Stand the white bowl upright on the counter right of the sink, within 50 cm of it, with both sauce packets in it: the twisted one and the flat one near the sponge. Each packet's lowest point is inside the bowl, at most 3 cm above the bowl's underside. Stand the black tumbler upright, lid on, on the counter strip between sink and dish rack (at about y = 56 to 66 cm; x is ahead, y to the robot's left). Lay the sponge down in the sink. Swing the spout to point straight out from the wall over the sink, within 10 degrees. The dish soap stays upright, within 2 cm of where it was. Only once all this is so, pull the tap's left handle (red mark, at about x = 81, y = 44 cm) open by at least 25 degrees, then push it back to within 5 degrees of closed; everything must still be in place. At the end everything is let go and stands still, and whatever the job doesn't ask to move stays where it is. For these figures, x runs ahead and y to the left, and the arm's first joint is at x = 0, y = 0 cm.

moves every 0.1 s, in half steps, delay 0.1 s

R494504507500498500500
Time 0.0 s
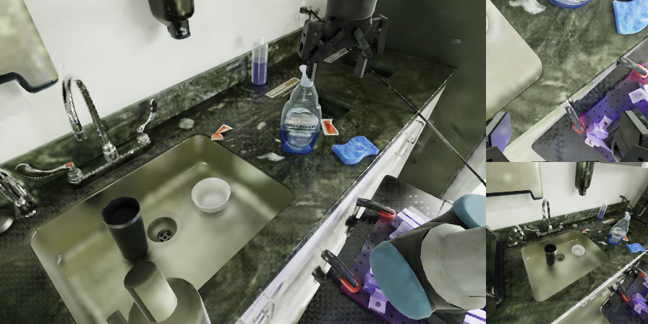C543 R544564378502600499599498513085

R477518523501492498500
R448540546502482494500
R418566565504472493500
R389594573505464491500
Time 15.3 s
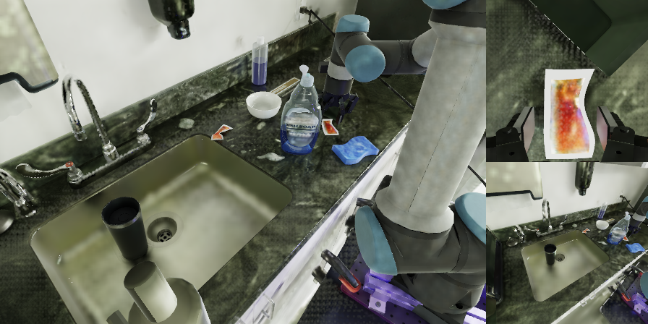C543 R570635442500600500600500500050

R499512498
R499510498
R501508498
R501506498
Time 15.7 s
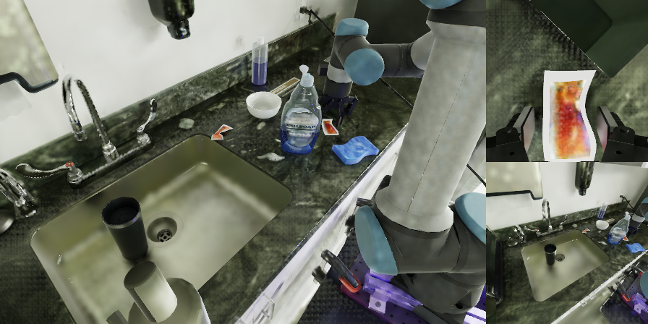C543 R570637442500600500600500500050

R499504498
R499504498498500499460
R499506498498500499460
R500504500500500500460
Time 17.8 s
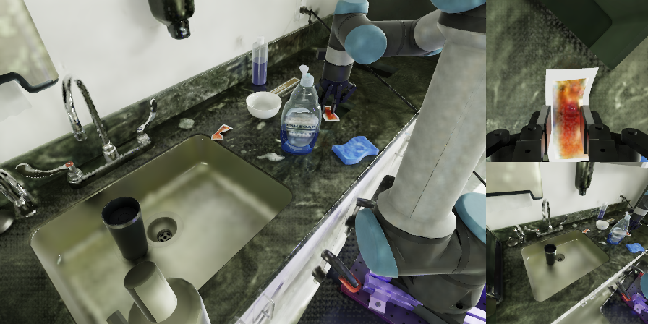C543 R567625443500600500600500500023

R499494502
R499496502
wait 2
R490496508
R466490524500508500490
R430482545500516500490
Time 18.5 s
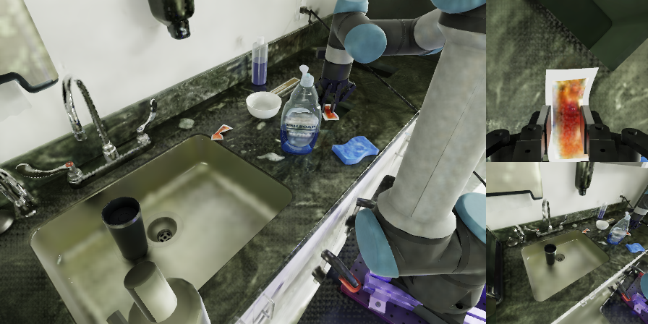C543 R565624444500600500600500500023

R394480562500526500490
R366478567500528500490
R348482564498532499490
R343484552498532499490
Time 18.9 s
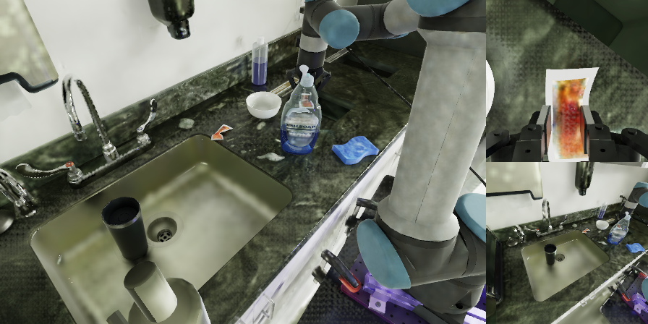C543 R546619455500600501599500485023

R353490539498530499490
R377494525500522500490
R420500513500514500490
R464504505498506499490
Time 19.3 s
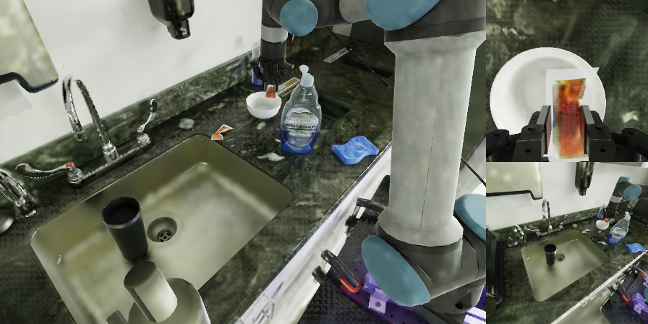C543 R521616461500600501595500468023

R492508500
R500508500
R500508500
R500506500
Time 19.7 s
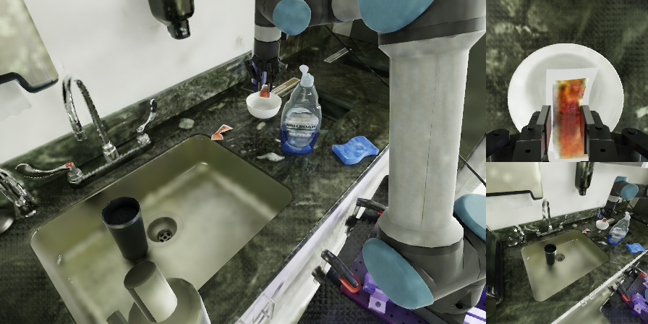C543 R518617462500600500594500467023

R500506500
R500504500
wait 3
R500512500
R502524501
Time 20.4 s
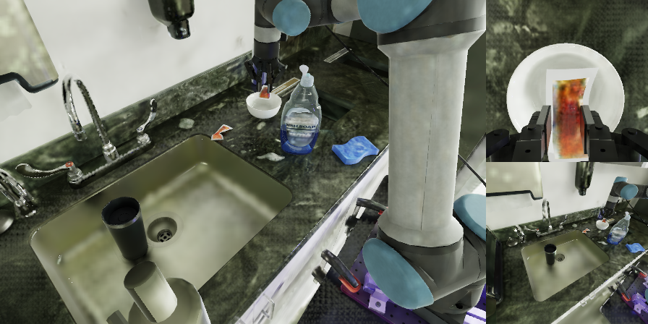C543 R518617462500600500594500467023

R502534501
R502534501
R501534502
R501534502
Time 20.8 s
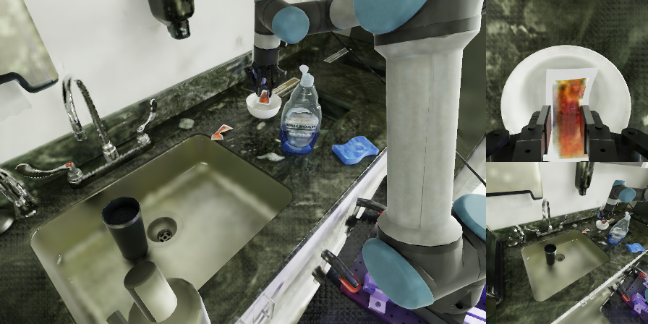C543 R518622462500600500594500467023

R502534501
R504536501
R504536501
R504534501
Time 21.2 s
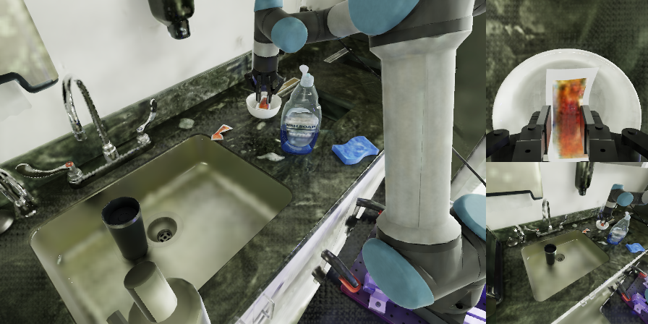C543 R518628462500600500594500467023

R502522499500500500517
R502512499500500500517
R502492501500500500517
R502478501500500500511
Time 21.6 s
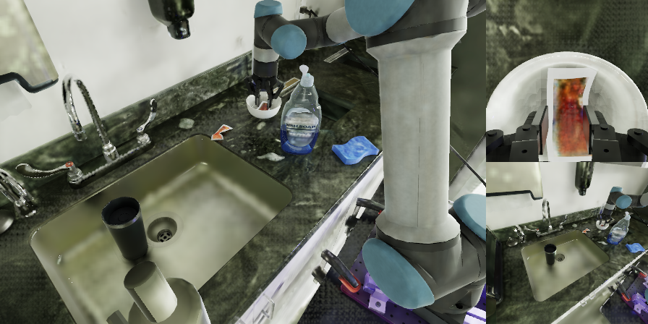C543 R518632462500600500594500467029

R502468501
R502464501
R502462501
R502460501
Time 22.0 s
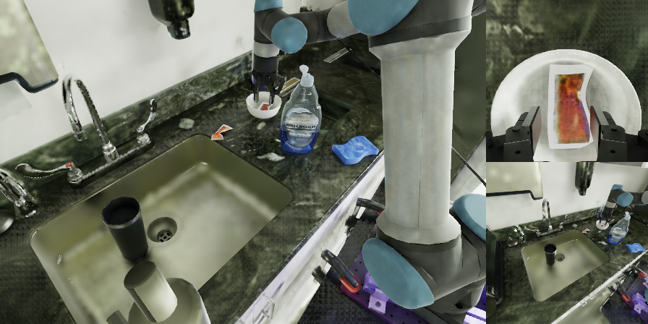C543 R518627462500600499594499467040

R495464496
R488466492
R482468489
R483468487
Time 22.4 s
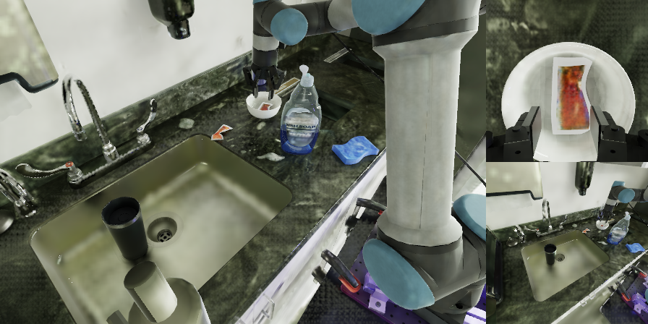C543 R517622461500600499594499467040

R486474490
R493482494
R498488499
R500492500
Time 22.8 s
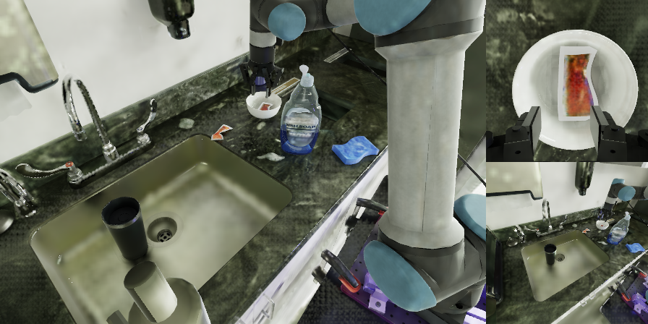C543 R515619460500600499594499467040

R500492500
R500492500
R500492500
R500496500
hold
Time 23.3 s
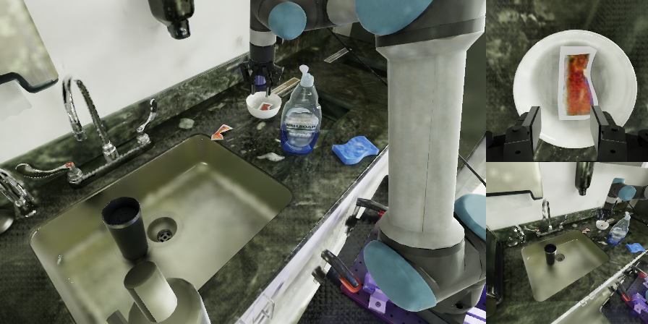C543 R515619460500600500594500467040

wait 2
R480500488
R433504457500506500500
R376508416500510500500
R344514387500514500500
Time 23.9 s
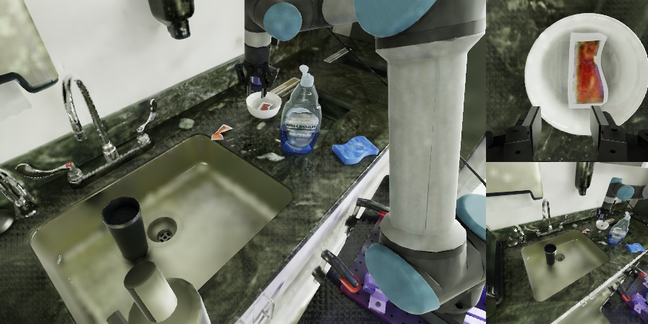C543 R511618457500600500594500466040

R354516383500512500500
R398514412500508500500
R451508458
R486508490
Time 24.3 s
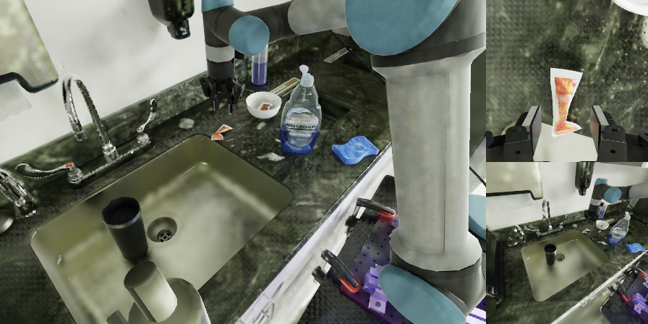C543 R485620437500600500591500459040

R499506502
R499508502
R499506502
R499506502
hold
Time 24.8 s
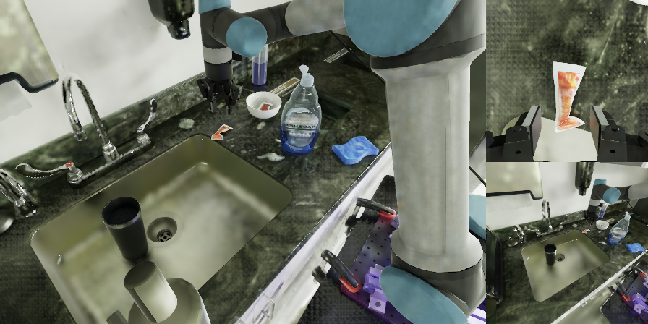C543 R484620436500600500591500459040

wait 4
R501512498500500500509
R499524498500500500509
R497534495500500500509
R497534495
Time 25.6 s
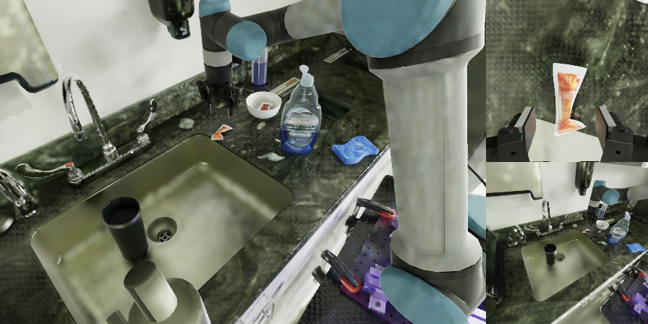C543 R484623436500600500591500459049

R499528496
R499528496
R498530493
R498536493
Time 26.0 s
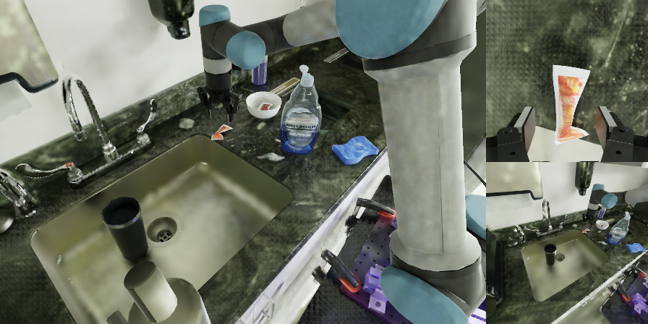C543 R484628436500600500591500459049

R498536493
R498528493498502499500
R498528493
R499530496
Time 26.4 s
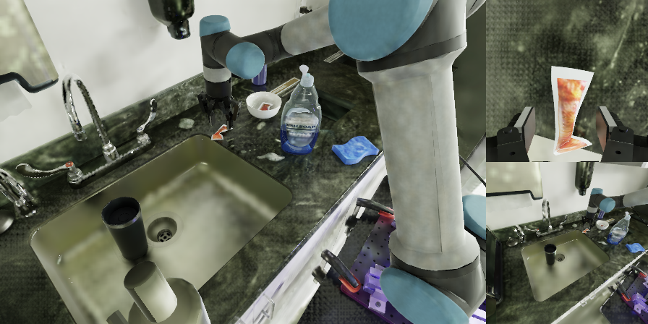C543 R483633436500600500591500458049

R499526498
R501516496
R501510496
R501508496
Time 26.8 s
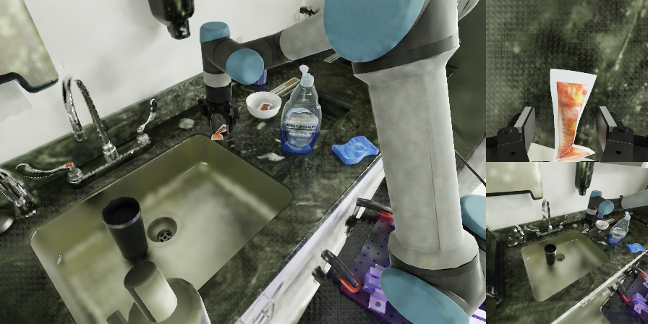C543 R483637436500600500591500458049

R499504498
R499502498500500500460
R501504496500500500460
R501504496500500500460
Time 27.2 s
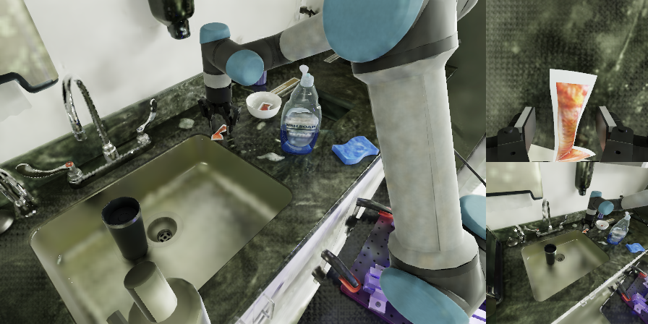C543 R483637436500600500591500458041

R501502496500500500467
R499500498500500500480
R499500498500500500479
R501488498500500500479
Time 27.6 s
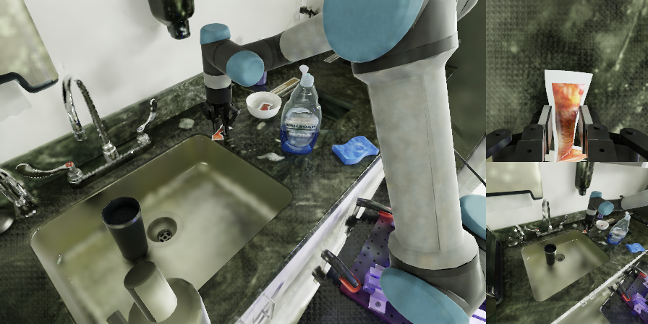C543 R483638435500600500591500458021

R501476498
R500466500
R499462502
R498464501
R498464501
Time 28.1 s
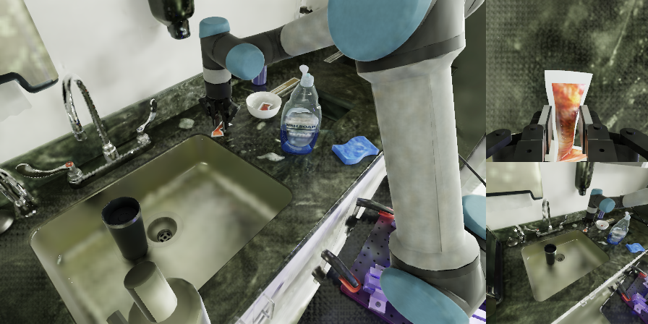C543 R483633435500600499591499458021

R499462502
R499458502
R499458502
R499458502
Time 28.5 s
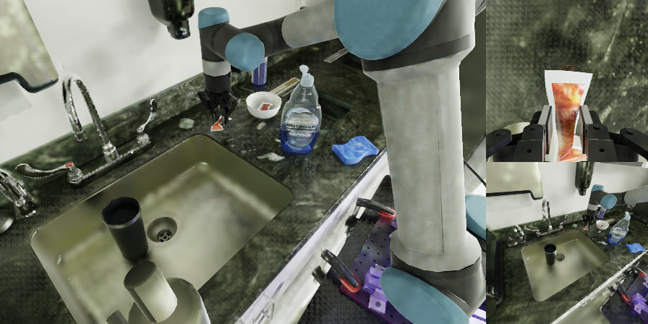C543 R483628435500600499591499458021

R499458502
R499458502
R499468502
R499480502
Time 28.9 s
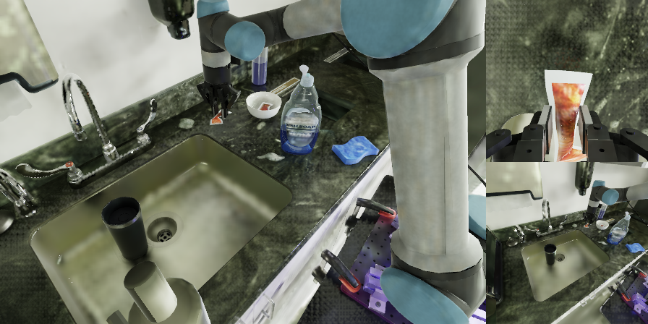C543 R483622435500600499591499458021

R499490502
R499492502
R499492502
R499494502
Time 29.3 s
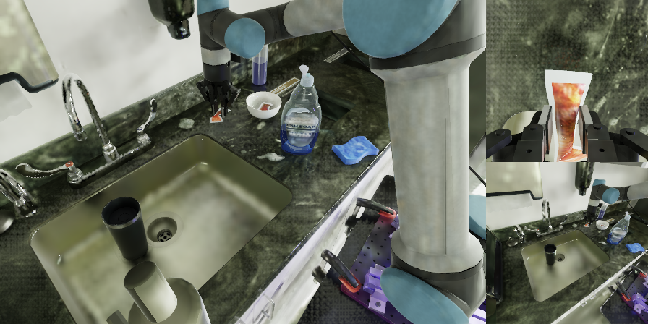C543 R483621435500600499591500458021

R500496500
hold
hold
R539498540
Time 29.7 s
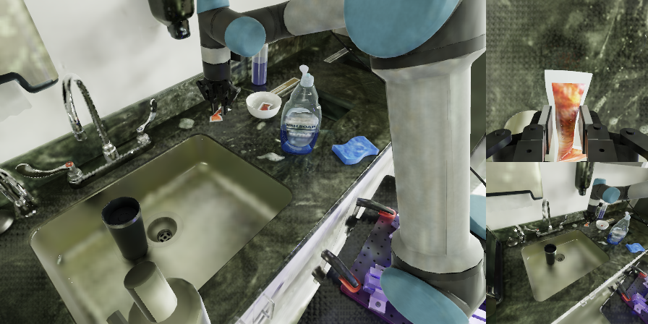C543 R483620435500600500591500458021

R631494619
R720490680
R667492631
R621494581
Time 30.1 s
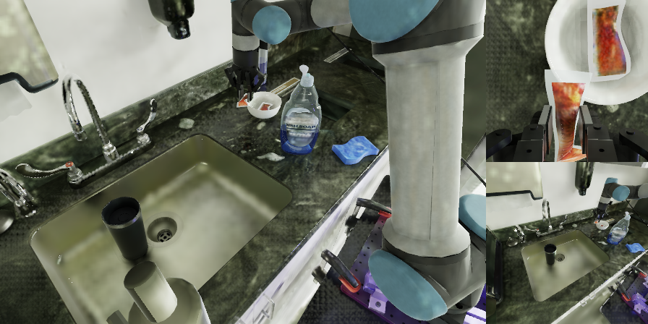C543 R507619456500600500591500458021

R546498529
R537500523
hold
hold
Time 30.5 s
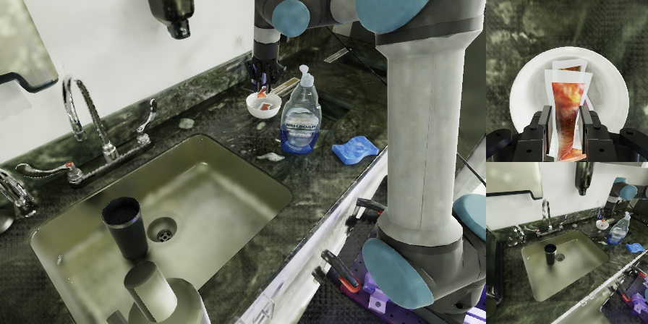C543 R518618463500600500591500458021

hold
R500514500
R500526500
R500536500
R501538498
R501538498
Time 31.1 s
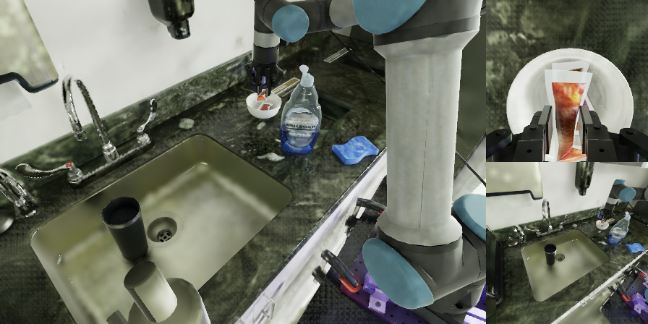C543 R518622463500600500591500458021

R501538498
R500536500
R501534498
R501530498
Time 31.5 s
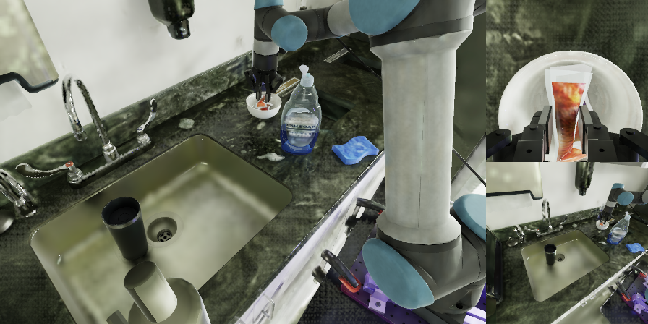C543 R518627463500600500591500458021

R501522498498500499520
R501514498498500499520
R501496498500500500520
R501484498500500500514
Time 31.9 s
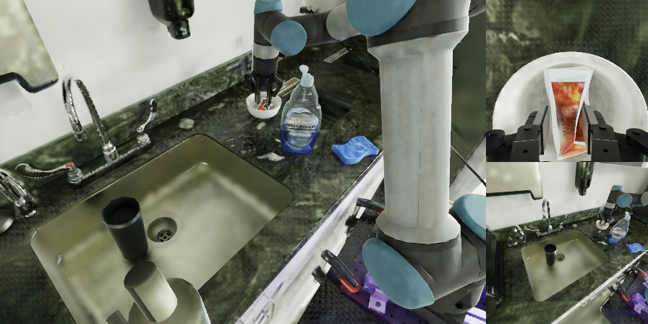C543 R518629463500600500591500458034

R500472500
R500470500
R500466500
R500466500
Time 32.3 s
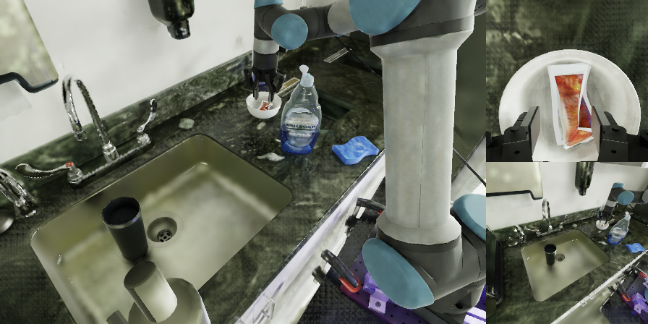C543 R518625463500600500591500458041

R500476500
R499488502
hold
hold
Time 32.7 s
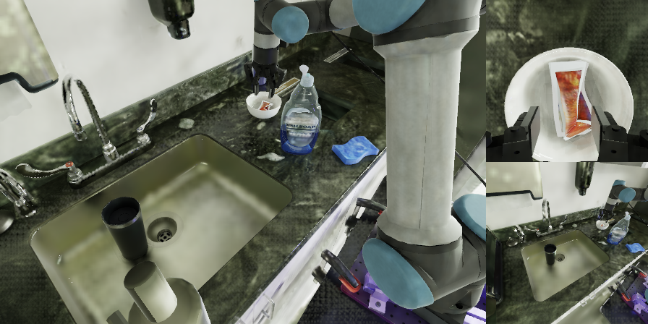C543 R518622463500600500591500458041

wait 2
R513496497
R547490486500506500500
R596482468500512500500
R639476445500518500500
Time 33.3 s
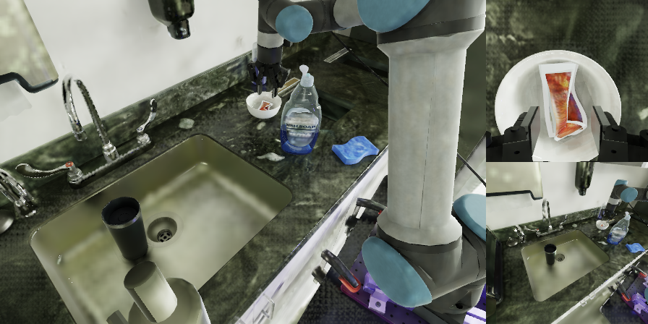C543 R523620461500600500590500456041

R667478421500522500500
R679484398500526500500
R677496376500530500500
R665508360500530500500
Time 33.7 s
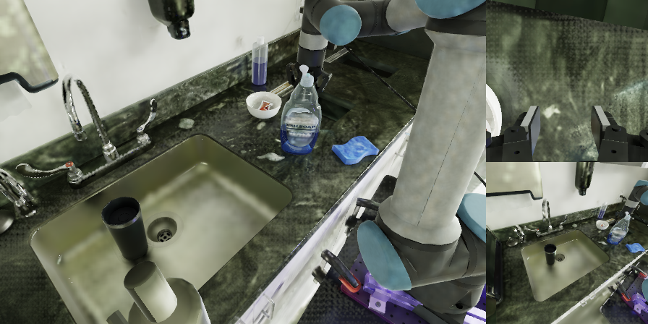C543 R552617446500600499583500444041

R641522354500528500500
R615532359500524500500
R586536374500522500500
R560534400500518500500
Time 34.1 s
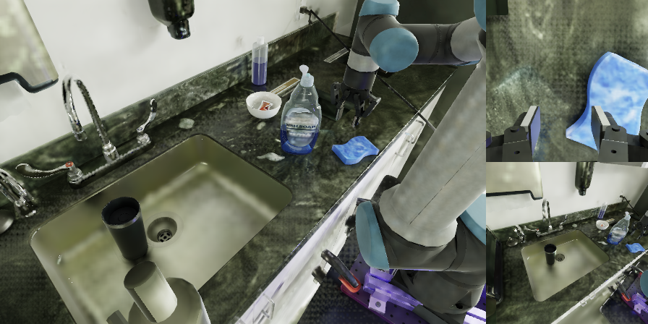C543 R577621421500600499572500430041

R534524437500512500500
R514512473
R502504494
hold
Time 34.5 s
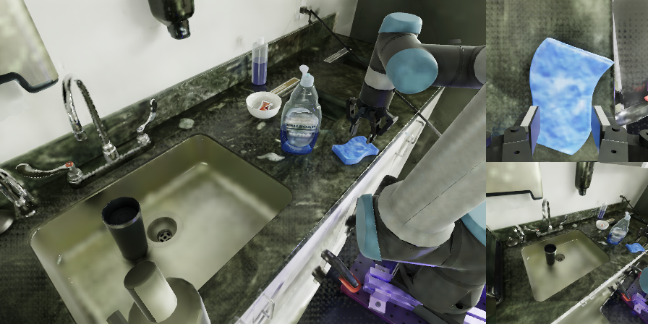C543 R583624410500600500567500425041

hold
hold
R498514499500494500540
R496526499500490500540
R496534499500486500540
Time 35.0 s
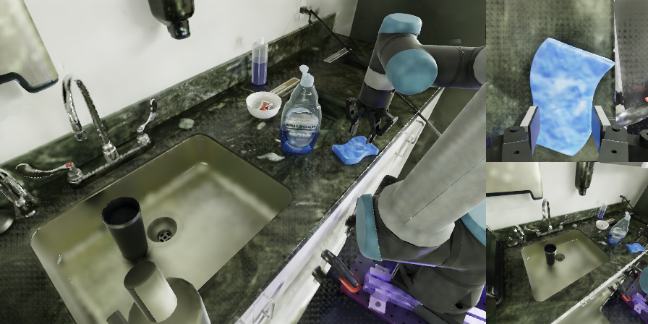C543 R583625410500600500568500427048

R494534498500488500529
R494534498500486500516
R494528498500490500500
R496528499500494500500
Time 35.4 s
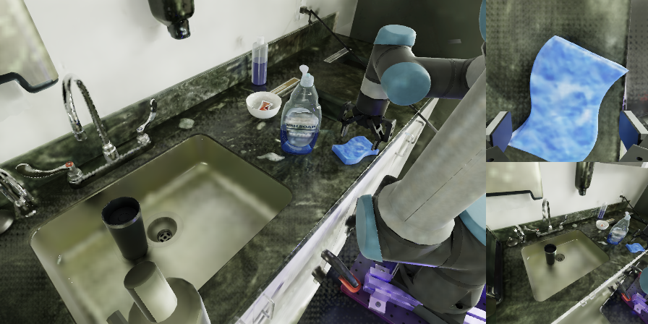C543 R582631410500600500573500432084

R499530498
R499536498
R499526498
R499516498
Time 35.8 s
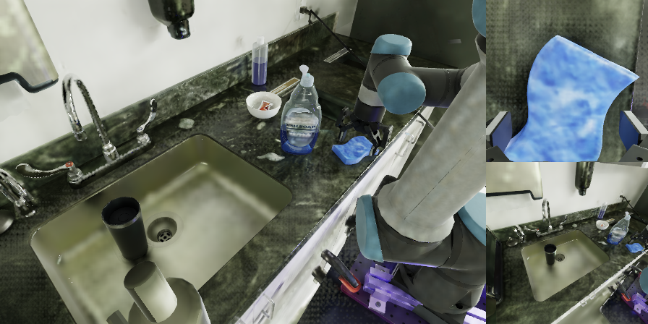C543 R582636410500600501574501433084

R499510496
R499508496498500499460
R499506498498500499460
R499504498498500499460
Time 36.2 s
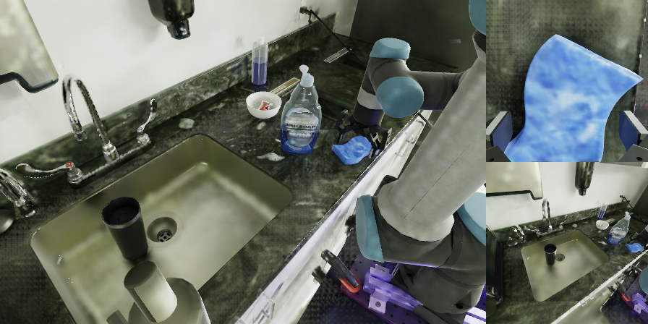C543 R582637410500600500574500433076

R498504499500500500460
R499502498500500500460
R499502498500500500460
R499490498498500499460
